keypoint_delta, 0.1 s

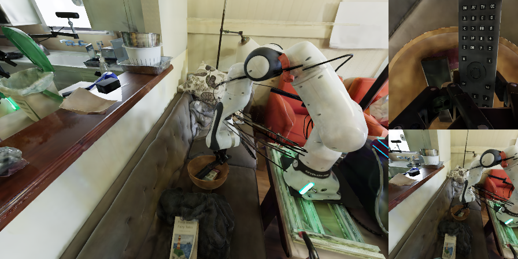R 178 806 687, 2 100 -3, 55 -4 -84, 44. Camera 980, 1 62 79, 100 -1 0

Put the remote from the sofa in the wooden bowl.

R467494469516498471479502544
